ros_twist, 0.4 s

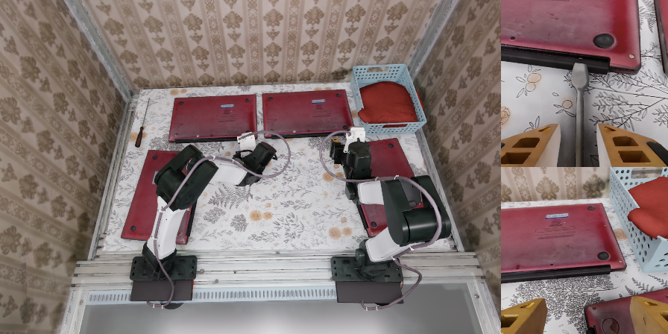R 392 -280 109, 93 -5 -37, -5 -100 1, 54. L 412 58 20, 80 17 -58, 20 -98 -1, 25. Camera -181 -14 976, 49 5 -87, 1 -100 -5

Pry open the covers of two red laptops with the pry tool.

right_twist: {linear: {x: -0.001, y: 0.149, z: -0.020}, angular: {x: -0.02, y: 0.12, z: 0.12}}
right_gripper: {position: 0.026}
left_twist: {linear: {x: -0.008, y: 0.025, z: 0.099}, angular: {x: 0.07, y: 0.07, z: -0.01}}
left_gripper: {position: 0.032}
